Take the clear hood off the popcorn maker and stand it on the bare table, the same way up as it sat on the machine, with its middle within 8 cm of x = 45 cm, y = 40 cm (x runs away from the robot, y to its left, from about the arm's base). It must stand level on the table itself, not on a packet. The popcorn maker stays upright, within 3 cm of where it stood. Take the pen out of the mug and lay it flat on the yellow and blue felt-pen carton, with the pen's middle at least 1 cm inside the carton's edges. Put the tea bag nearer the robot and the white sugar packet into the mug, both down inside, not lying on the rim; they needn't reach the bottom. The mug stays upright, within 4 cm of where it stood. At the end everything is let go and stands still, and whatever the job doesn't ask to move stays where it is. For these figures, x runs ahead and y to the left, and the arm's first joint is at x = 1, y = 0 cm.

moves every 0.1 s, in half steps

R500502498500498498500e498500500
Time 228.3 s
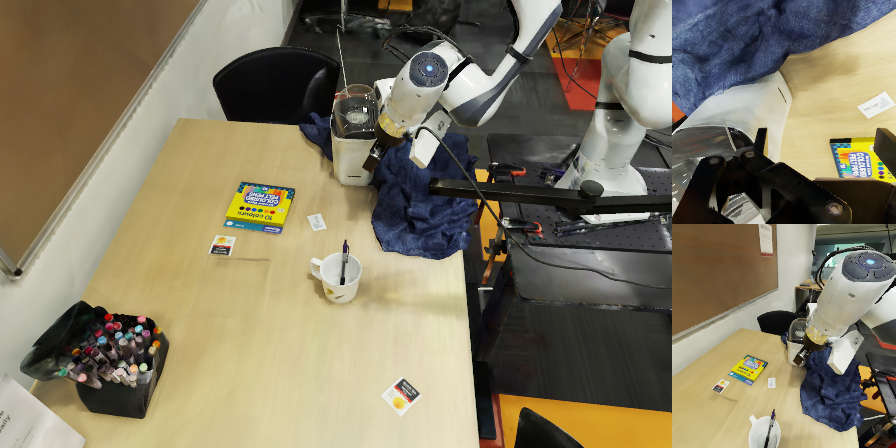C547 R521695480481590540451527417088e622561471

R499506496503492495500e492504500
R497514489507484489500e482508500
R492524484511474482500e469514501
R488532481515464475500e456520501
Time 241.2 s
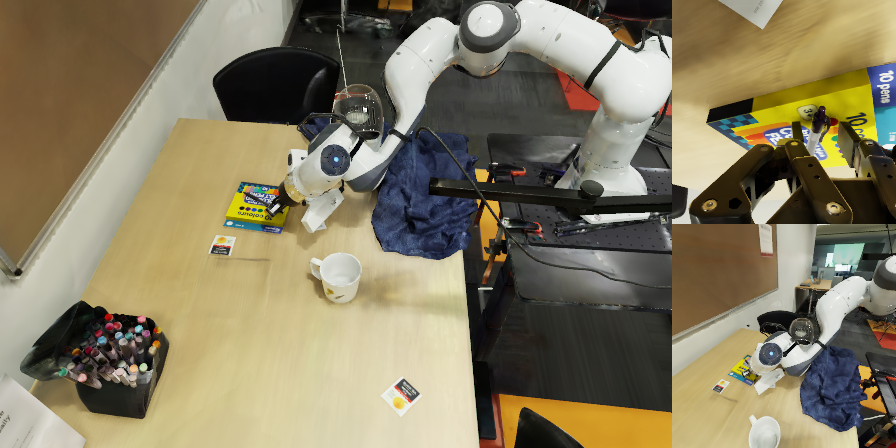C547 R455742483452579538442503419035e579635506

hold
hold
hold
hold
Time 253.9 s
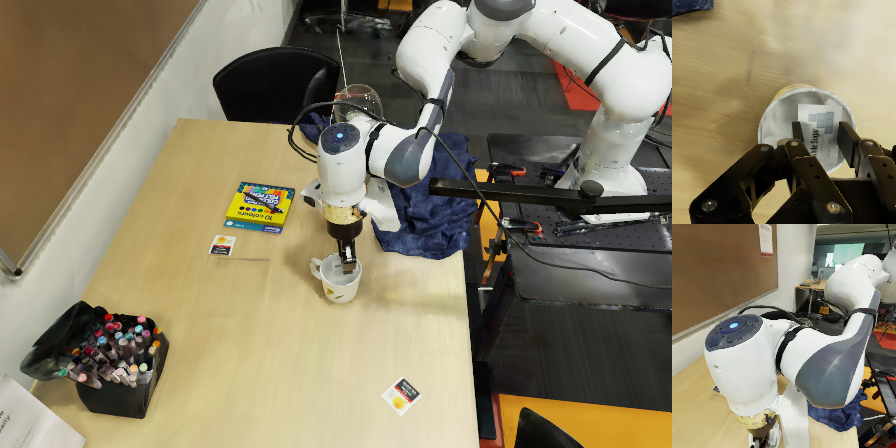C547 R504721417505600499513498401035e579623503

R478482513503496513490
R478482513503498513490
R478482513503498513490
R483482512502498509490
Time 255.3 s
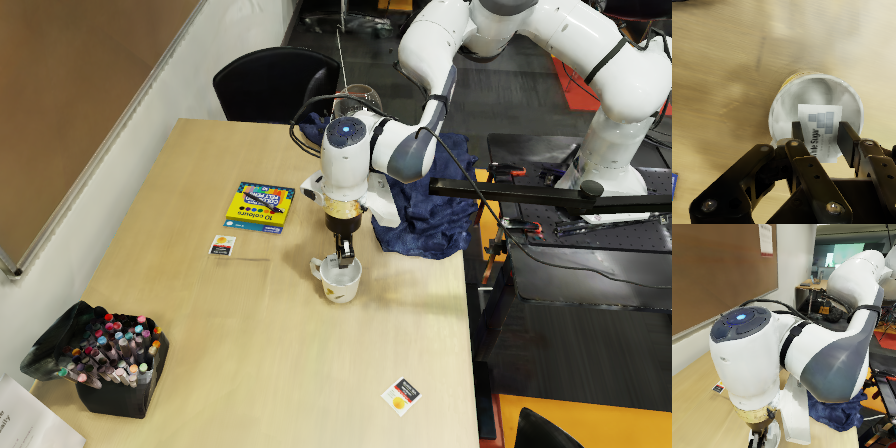C547 R501718419499600500515500401035e580620504

R499502496
R499502496
R499502496
R499504496
R500504498
R499504498
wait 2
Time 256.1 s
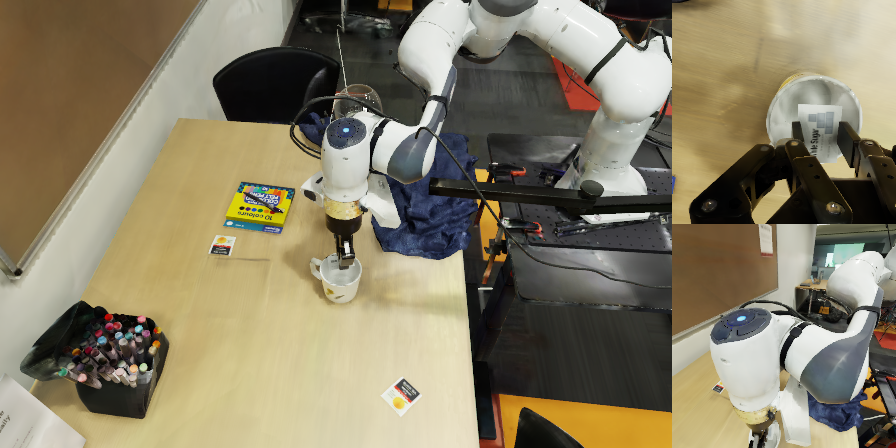C547 R501719418500600500515500401035e580621504

hold
hold
hold
R496506499
R496516499
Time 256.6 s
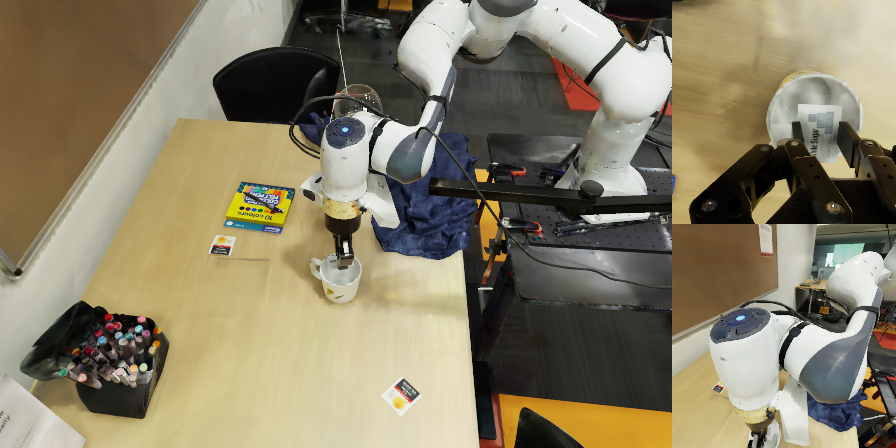C547 R501719418499600499514499401035e580622504

R495530497
R494544499
R496554499
R496556499
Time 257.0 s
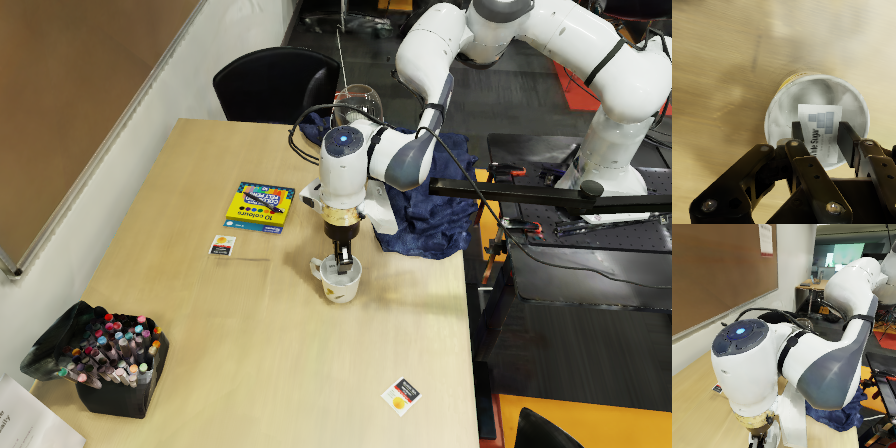C547 R500724418500600500515500401035e579624503

R496548499
R496540499
R496532501
R496526501
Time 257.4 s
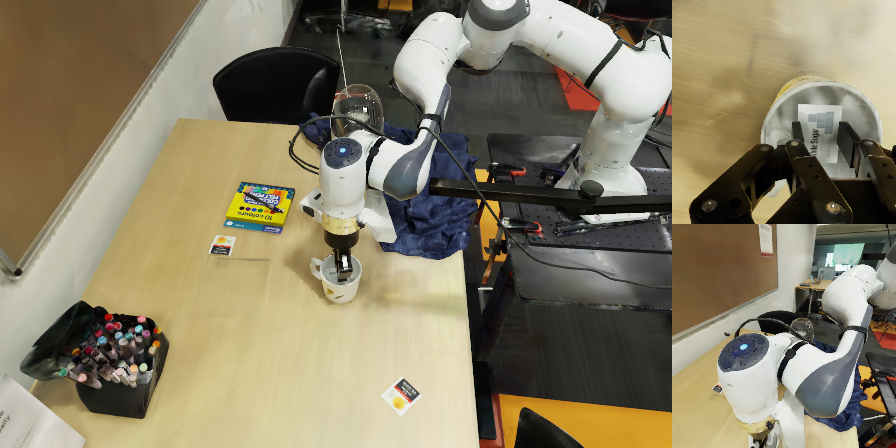C547 R501730418500600499515499401035e578627502

R496524501
R496524501
R496522499
R500516502
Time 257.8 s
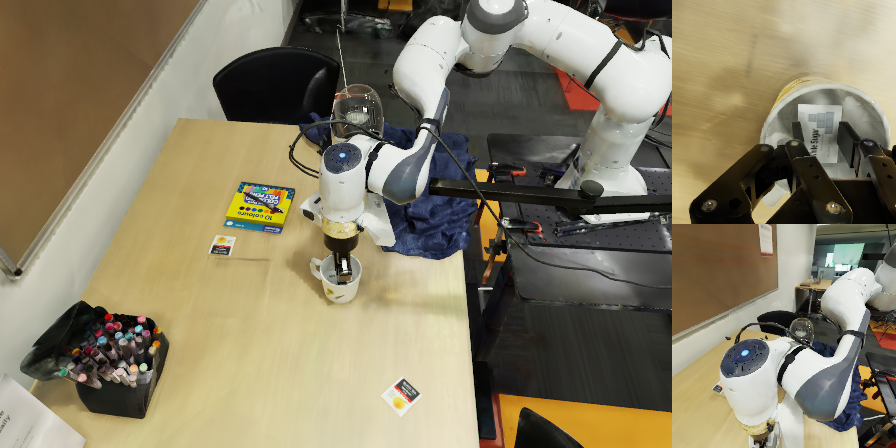C547 R500732418500600499515499401035e578629502

R503510503
R501506502502500500514
R501504502502500500507
R501504502502500500507
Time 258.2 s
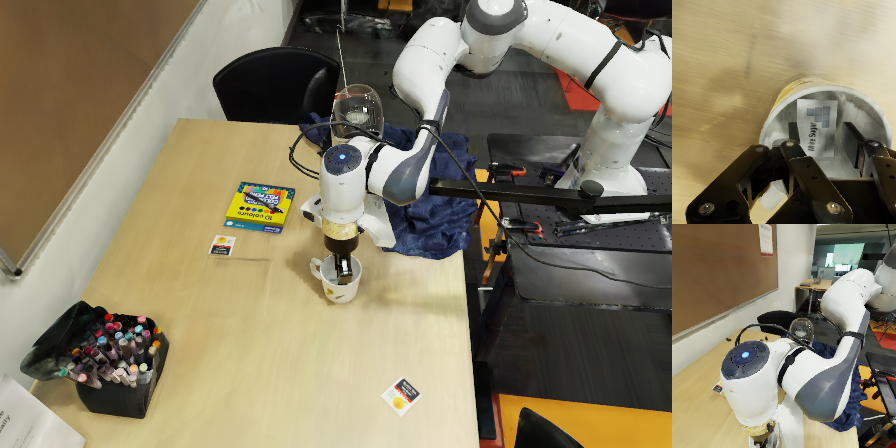C547 R501733418500600499515499401041e578629502

R501504502
R501504504
R501504504
hold
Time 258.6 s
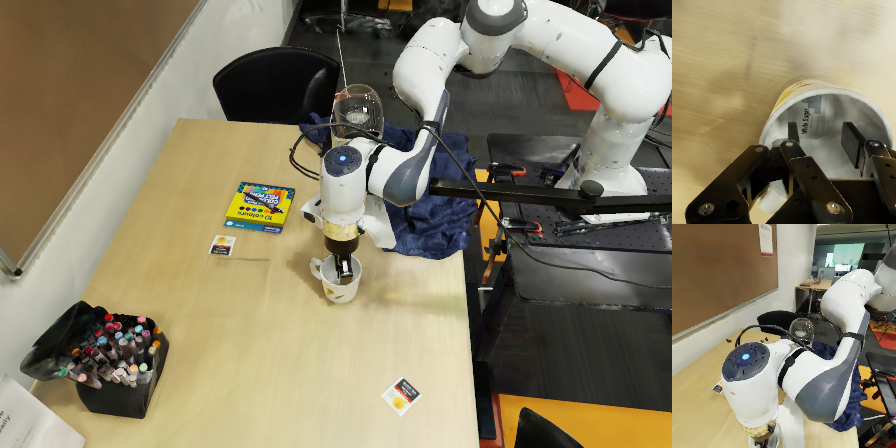C547 R501734418501600500515500401042e578629502

hold
R498496501
R498496501
R499496504
R499496504
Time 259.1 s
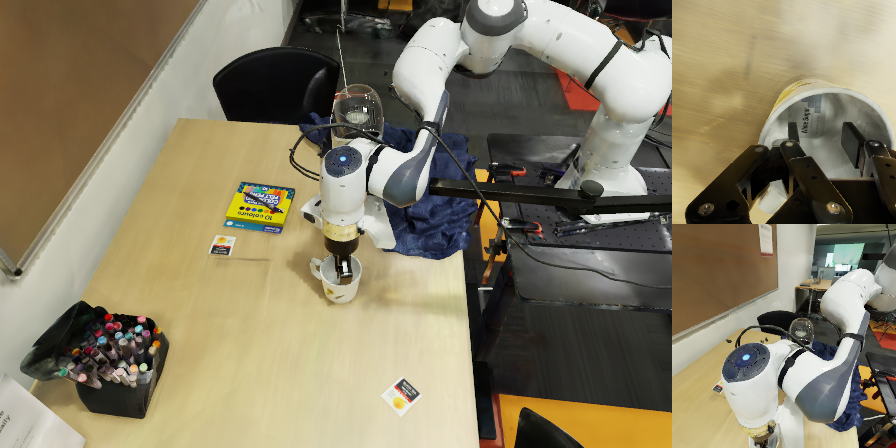C547 R501734418500600500515500401042e578629502

R501496502
hold
hold
R504500499
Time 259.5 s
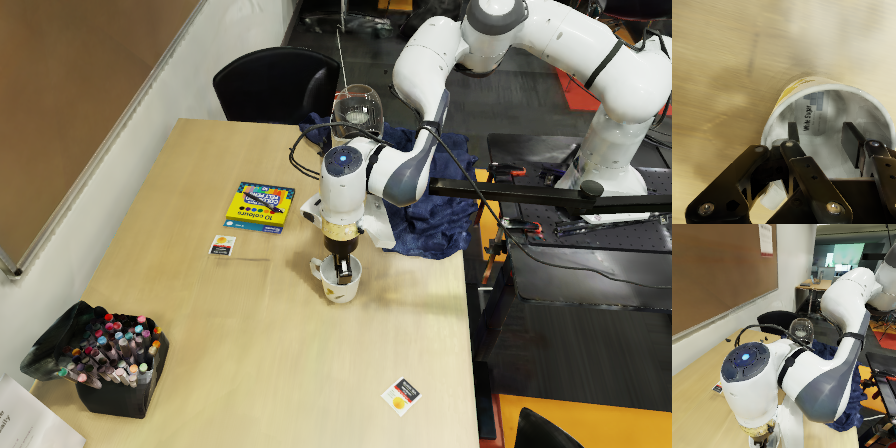C547 R500733418500600501515501401042e578628501

R504500499
R504500499
R504500499
R504500499
R504500499
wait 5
R500466502
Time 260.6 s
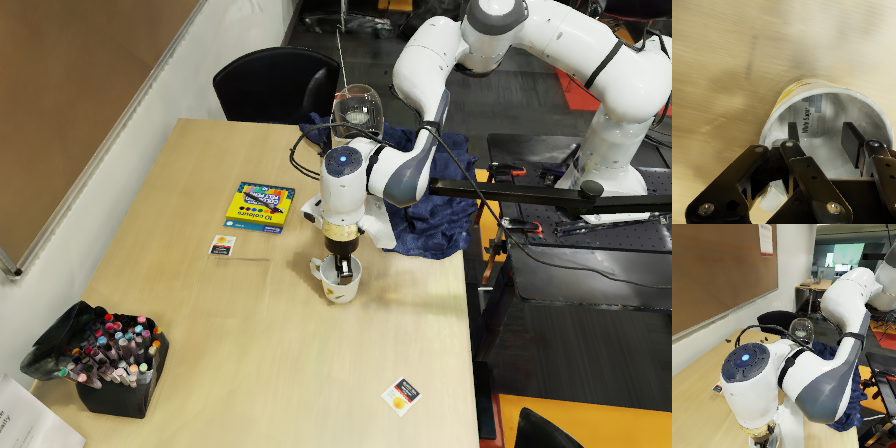C547 R501733418500600500514500401042e578628501

R500434502
R498400501500496506500
R499380506503494513500
R485394509508490525500
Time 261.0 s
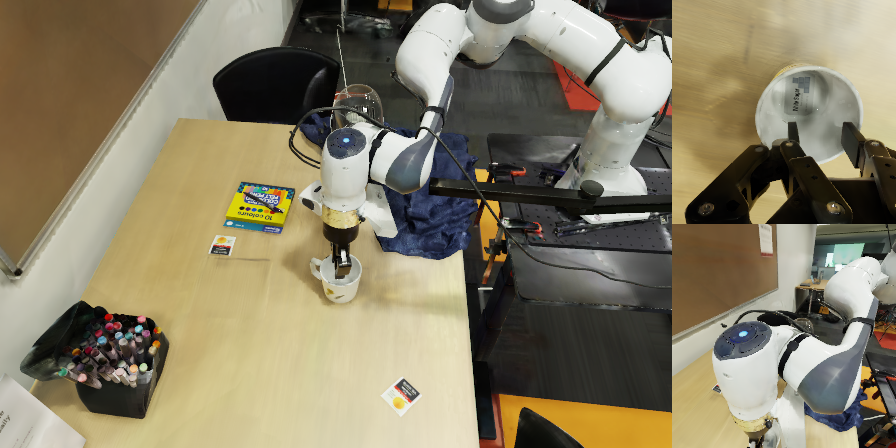C547 R499721416496600498516499401042e579622502

R475416510514488536500
R448446503516484545500
R424464489515482549500
R435480490511486538500
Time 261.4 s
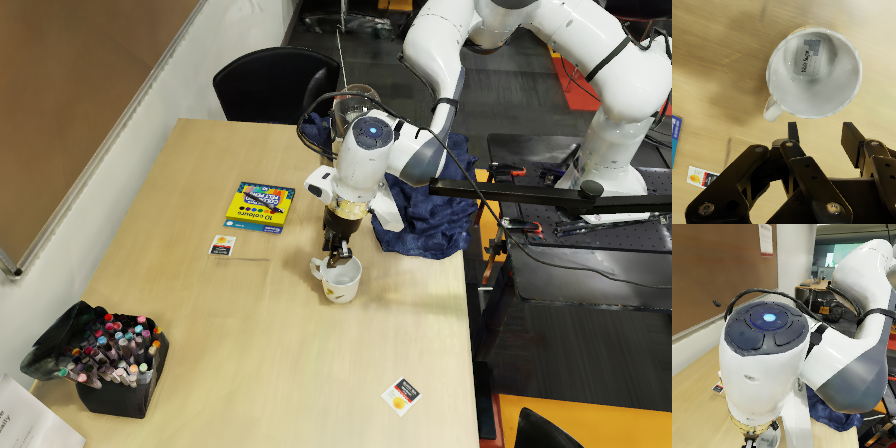C547 R493712415477597503522508403042e581615502

R427494478510488533500
R420502466512488534500
R408504456512488534500
R414512439513486532518
